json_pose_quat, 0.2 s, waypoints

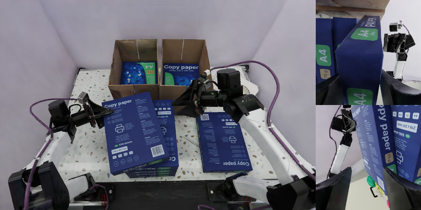R 258 -64 305, 28 87 -40, -9 -39 -92, 57. L 276 209 217, 50 -86 -13, 8 -11 99, 53. Camera -80 -1 851, 54 1 -84, 0 -100 -2
{"right": {"position": [0.258, -0.064, 0.305], "rotation": [0.541, -0.828, 0.115, -0.092], "gripper": 0.057}, "left": {"position": [0.276, 0.209, 0.217], "rotation": [0.637, 0.726, 0.199, 0.167], "gripper": 0.053}}

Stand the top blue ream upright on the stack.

{"right": {"position": [0.294, -0.042, 0.337], "rotation": [0.672, -0.727, -0.022, -0.136], "gripper": 0.070}, "left": {"position": [0.284, 0.211, 0.249], "rotation": [0.644, 0.714, 0.150, 0.230], "gripper": 0.013}}
